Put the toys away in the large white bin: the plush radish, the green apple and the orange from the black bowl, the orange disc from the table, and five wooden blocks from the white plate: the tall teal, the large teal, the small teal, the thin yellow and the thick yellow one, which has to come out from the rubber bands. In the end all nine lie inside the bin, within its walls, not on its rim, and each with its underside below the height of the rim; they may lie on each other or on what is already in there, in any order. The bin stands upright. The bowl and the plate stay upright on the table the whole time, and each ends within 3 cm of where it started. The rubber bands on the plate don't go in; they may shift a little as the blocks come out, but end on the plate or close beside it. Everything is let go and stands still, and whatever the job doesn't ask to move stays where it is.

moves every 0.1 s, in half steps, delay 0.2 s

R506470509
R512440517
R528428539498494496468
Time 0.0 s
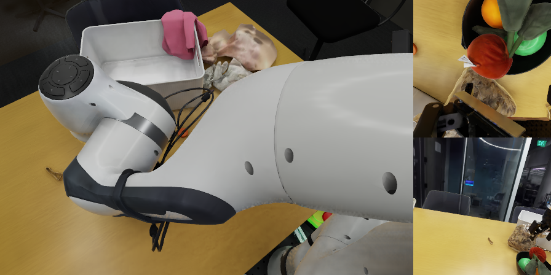C561 R446647320488598516432504427084e553541259

R546422555496488495468
R558428566493484492469
R547448550494486495486
R546478549492486494500
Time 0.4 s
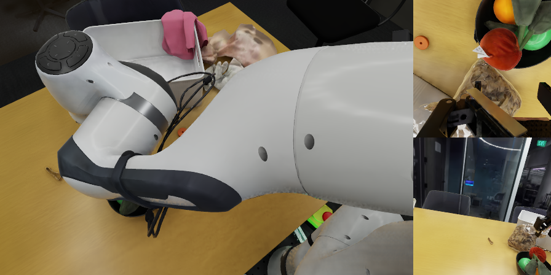C561 R449641326490598515434505425059e555541258

R546502549491484496500
R550518553489482494500
R552532561488482493500
R552542564488482493500
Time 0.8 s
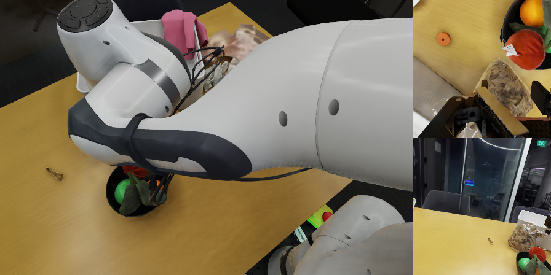C561 R457638334492599513440506420052e556541259

R548548563488482493500
R543548562488482493500
R539546564488482493500
R537542568489482494500
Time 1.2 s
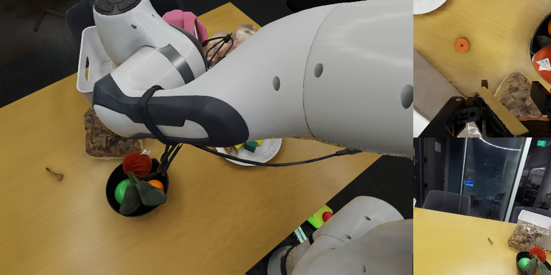C561 R466644344496600508448505415052e554541264

R533544570490484497500
R533550570490484497500
R531552568490484497500
R519566554493490500500
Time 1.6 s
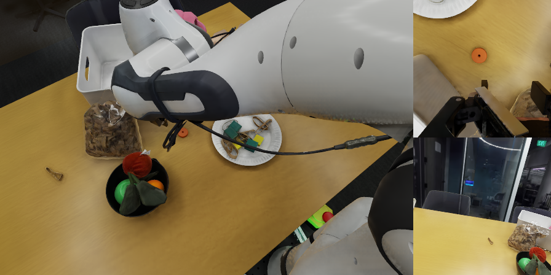C561 R474651353500600503456503410052e551542270

R507576540496494502500
R498578526
R494562515
R496552509
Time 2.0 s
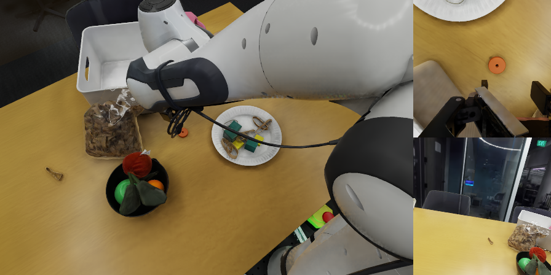C561 R479662360501600501460501408052e546543277

R498542506
R499536504
R500530503
R500526503
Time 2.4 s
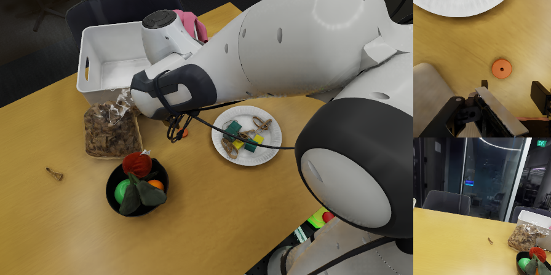C561 R478670362502600500460501408052e542545281

R500522503
R500520503
R500520503
R500520503
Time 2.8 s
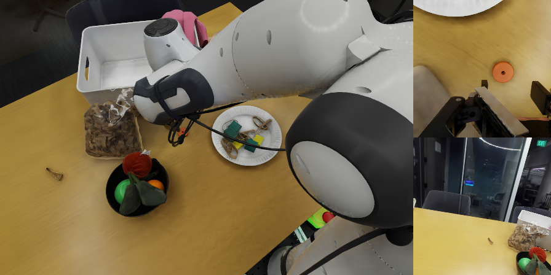C561 R478675361502600500460501408052e541546283

R500518503
R500512503
R500506503
hold
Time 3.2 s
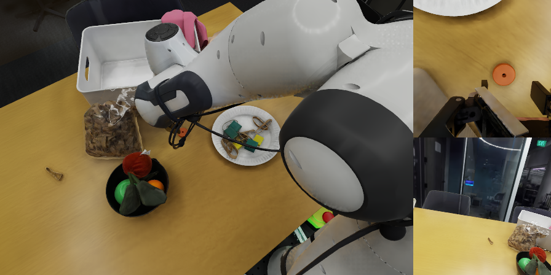C561 R478677361502600500460501408052e540546284

hold
hold
hold
hold
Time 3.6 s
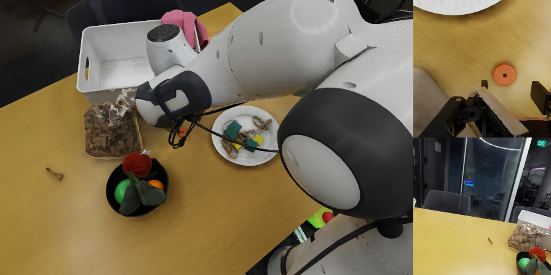C561 R478678362501600500461500408052e540547285

hold
hold
hold
R500528497
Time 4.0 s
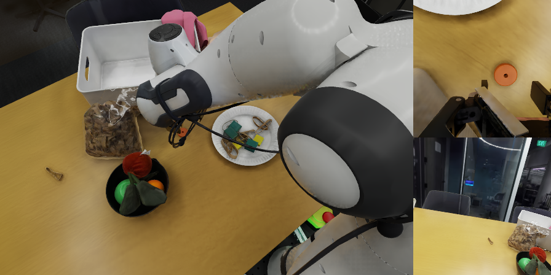C561 R478678362500600500461500408052e540547285

R499558494
R499558494
R498562496
R497554500
R495536504
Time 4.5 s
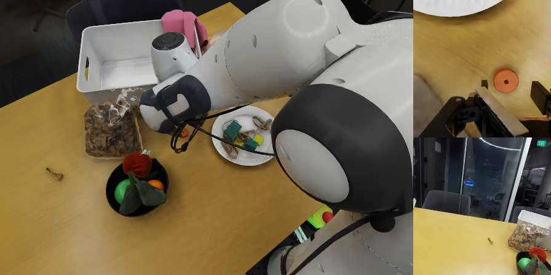C561 R479683361500600500461500408052e538548286

R496520502
R496508502
R495500504
R495498504
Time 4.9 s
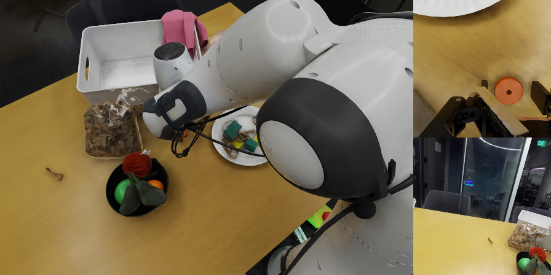C561 R479689361500600500461500408052e536549289

R495498504
R495498504500500500460
R495498504500500500460
R496498502500500500460
R496500502498500499466
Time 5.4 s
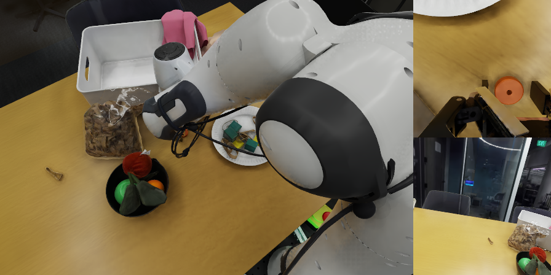C561 R479689361500600500461500408043e536549289

R498502499498500499467
R498502499498500499467
hold
hold
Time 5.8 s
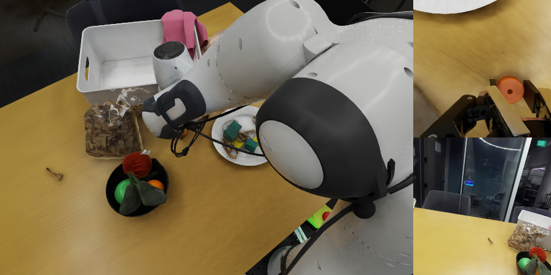C561 R478689362500600500461500408034e536550290

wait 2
R500476497
R500452497
R500410500
R500372500
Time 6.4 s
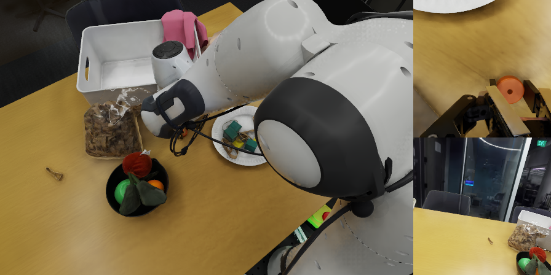C561 R478689361500600499461500408034e536549289

R496340505
R494324508
R487324518503496502490
R480332527503492502490
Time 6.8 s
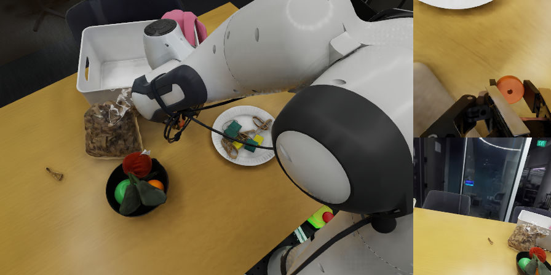C561 R476673363501600499461499408034e540547285

R471346538503488502490
R466358549503486502490
R457390560503484502490
R450416570503482502490
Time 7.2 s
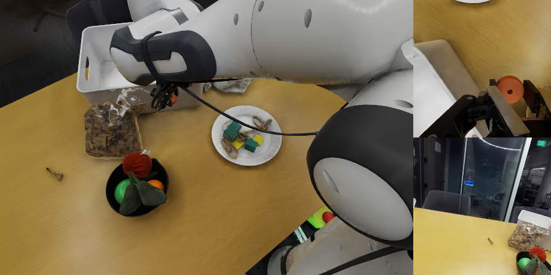C561 R473648367500600500465500406034e544544279

R442450577502480501490
R436474585502480501490
R434506588503480500490
R436526589503480500490
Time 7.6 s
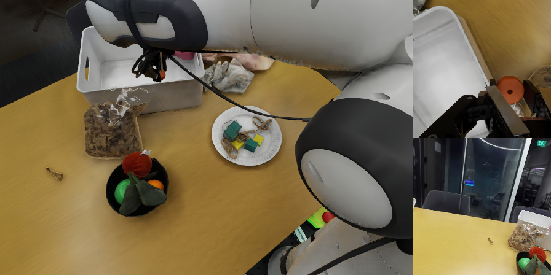C561 R466633375498600502474502403034e542546282

R442536584503480500490
R448548579503482500490
R455556574503484500490
R458560569504486501490
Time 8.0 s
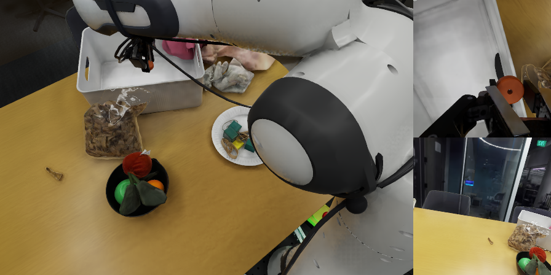C561 R456637386497600503484502401034e533552292

R458566569506488502490
R458568569506488502490
R461568566506488502490
R461570566508488503490
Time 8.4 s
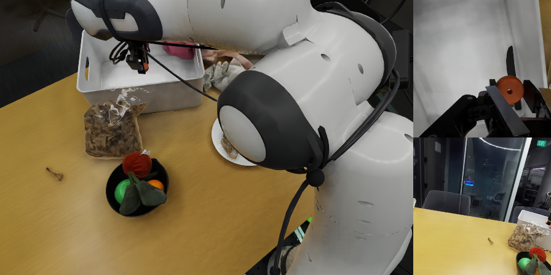C561 R450647393497600502492502400034e527559300

R461572566508488503490
R465572564509488502490
R472576554507490500490
R478582546507494500490
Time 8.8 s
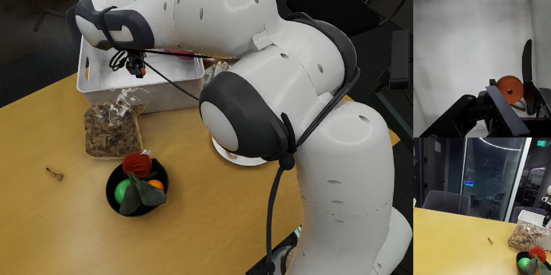C561 R445659400496600502498502400034e522567307

R484582541507496500490
R489556534507496500490
R493546530507498500490
R494538528507498500490
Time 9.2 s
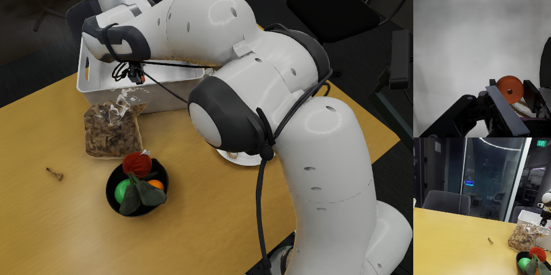C561 R442672403496600502500502400034e518574312

R495534526507498500490
R496532525507498500490
R496528525507498500490
R498520523508498499490
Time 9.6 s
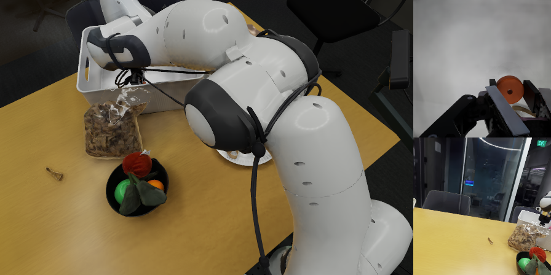C561 R441680404496600502500502400034e516578314

R498516523508498499490
R499512522508498499490
R499512522508498499490
R500514520508498499490
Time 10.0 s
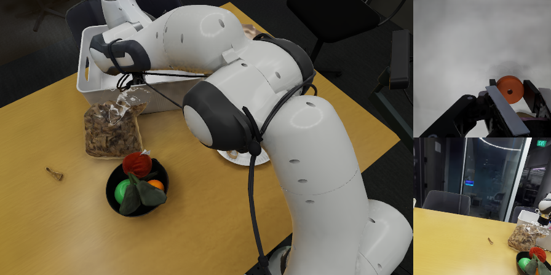C561 R441684405496600502500502400034e515580315

R500514520508498499490
R500510520508498499490
R502504521508498499490
R502500521508498499490
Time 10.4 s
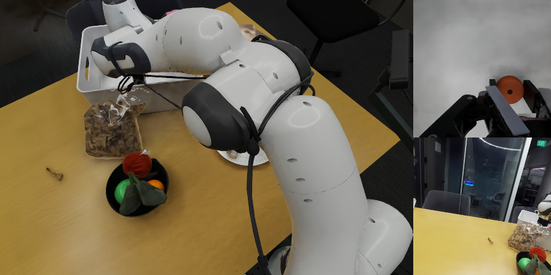C561 R440686405496600502500502400034e515581316

R502496521508498499490
R502494521508498499490
R502496521508498499490
R501496516507498500490
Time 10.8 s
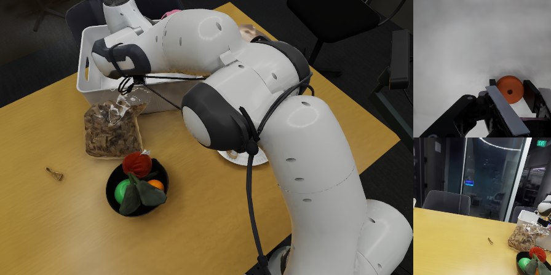C561 R440687405496600502500502400034e515582316

R500498510
hold
hold
hold
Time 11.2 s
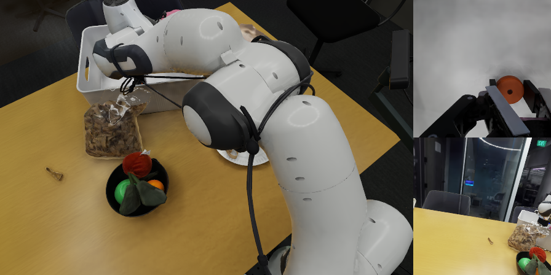C561 R440686408495600505502505400034e515582316

hold
hold
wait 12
R501498498500500500516
R501498498500500500516
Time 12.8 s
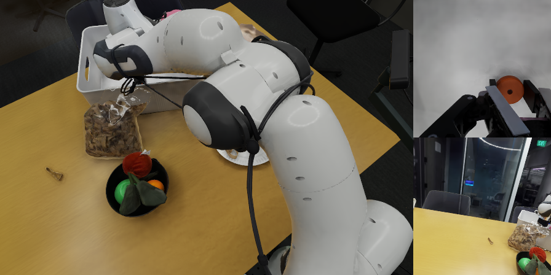C561 R440687408495600505501505400034e515582317

R502470497500500500516
R506442495500500500510
R516398489
R527362480
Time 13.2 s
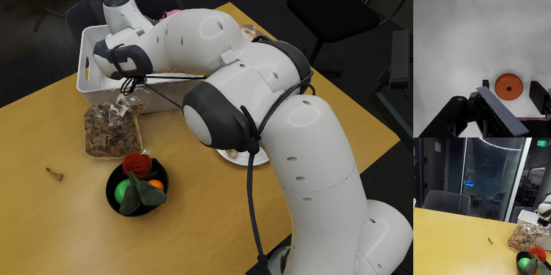C561 R440686408495600506501506400050e516581316

R548344463495504496487
R563342452495506496486
R580356440494508498487
R589372432494510498500
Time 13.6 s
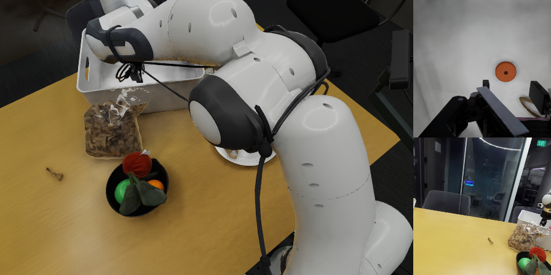C561 R442668408495600507500507400043e519573312

R592406427492512497500
R591432426491512498500
R568462439493510500500
R567484440493510500500
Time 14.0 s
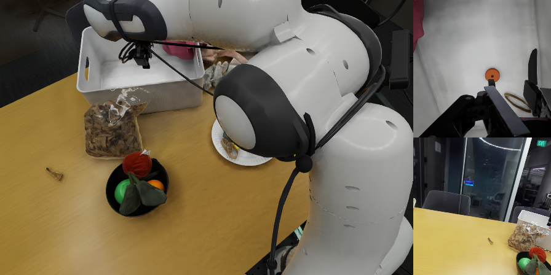C561 R454649401496600507495507400036e528560303

R568496439493510500500
R577502438493512502500
R584500435495514504500
R586496435496514505500
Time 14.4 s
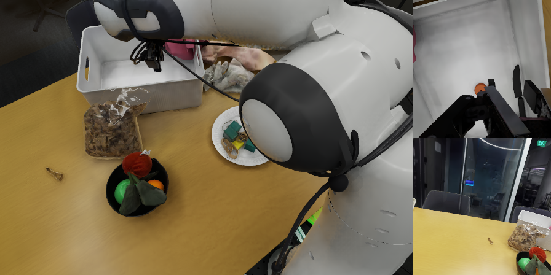C561 R464646394499600505491505401036e534553296

R588494433496514505500
R586492432496514505500
R585494434496514505500
R584496435497516508500
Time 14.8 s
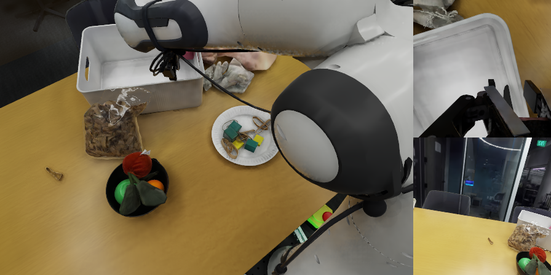C561 R476647386500600504485504401036e541548288

R584498435497516508500
R581500436497516508500
R577510438497514508500
R573520440497514508500
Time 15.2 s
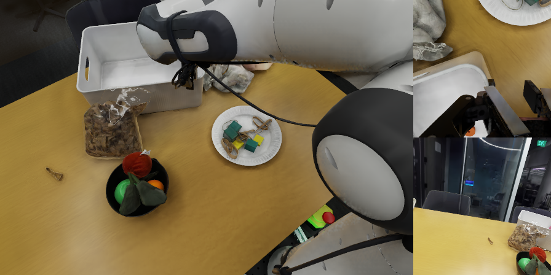C561 R489648378501600503479503402036e548544279

R569528442497514508500
R569534444497514508500
R569536444498514506500
R568534446500514507500
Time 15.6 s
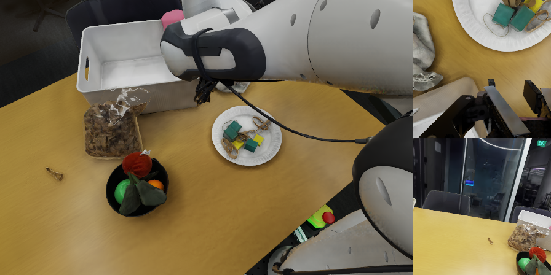C561 R501652370502600502473502404036e553542271

R570532447500514507500
R571530448500514507500
R571528448499514504500
R572530451499514504500
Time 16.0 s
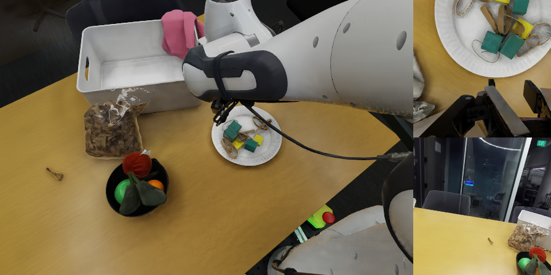C561 R511659363502600501467501405036e557541266

R570528453502514504500
R567526458502512504500
R552516467502510504500
R543510472502508504500
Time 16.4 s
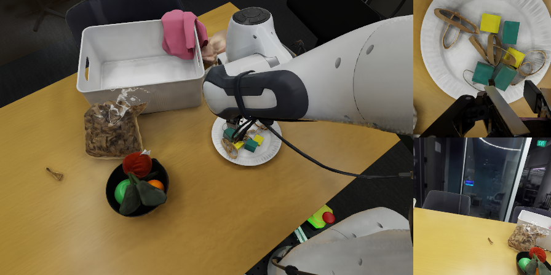C561 R522666356501600499461500408036e560541261

R536506479503506502500
R533504482503504502500
R531502486
R526500489502504504500
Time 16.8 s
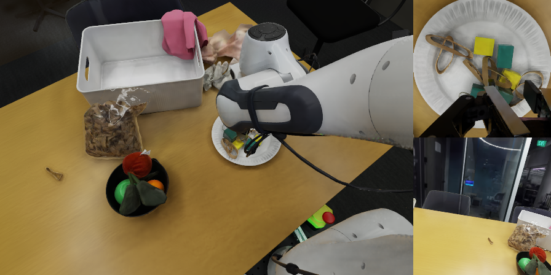C561 R528670351501600499458500409036e562541257

R523496492
R520496493
R519494494503502502500
R519496494
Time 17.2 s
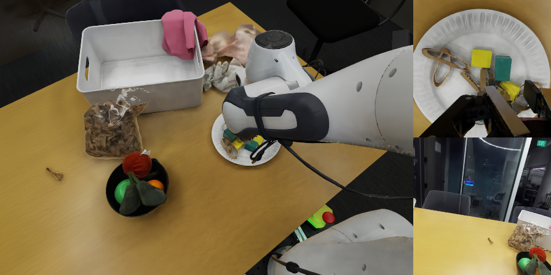C561 R532672349501600499457499410036e563541256

R518494496
R513490500
R509488502
R506486505
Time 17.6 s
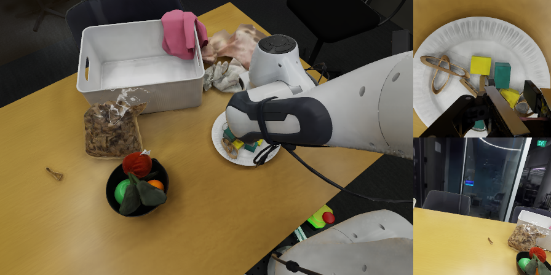C561 R534674347502600499456500410036e564541255

R506486505
R506486505
R505488504
R503490500
R501496498
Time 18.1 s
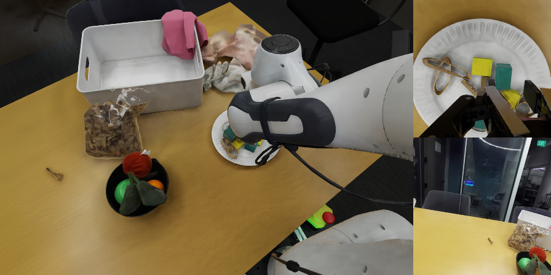C561 R534673348501600500455500411036e564541254

hold
hold
hold
hold
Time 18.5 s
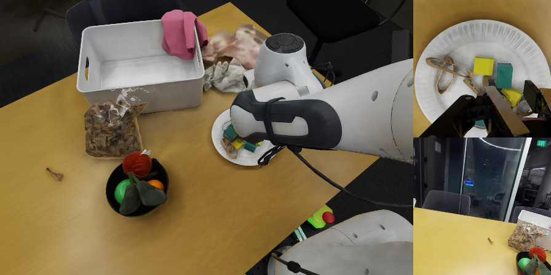C561 R535672348500600501455501410036e565541252

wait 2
R500532500497504500500
R502560497
R501568498
R499574502
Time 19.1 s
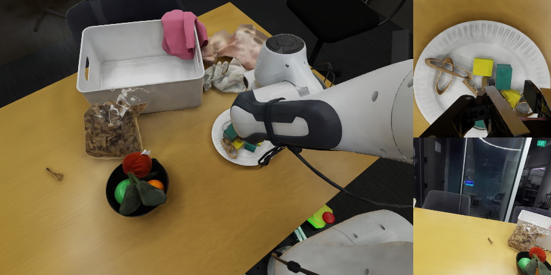C561 R535673347500600501456501410036e565541253

R498570506
R496552509
R494534511
R494520511
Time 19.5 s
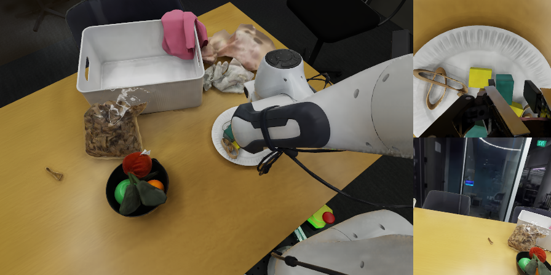C561 R536681346500600500455500411036e563541259

R494510511
R493508512
R493508512
R493508510500504500464
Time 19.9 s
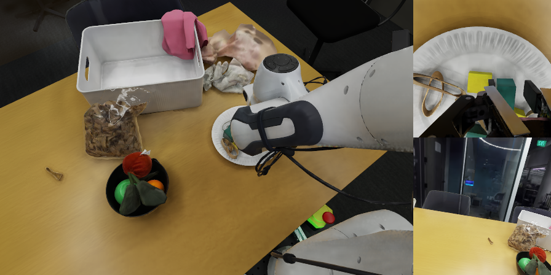C561 R536683346500600499455500411036e562541262

R494508508500504500464
R495506506500504500466
R496504505500504500478
R496504502499504502478
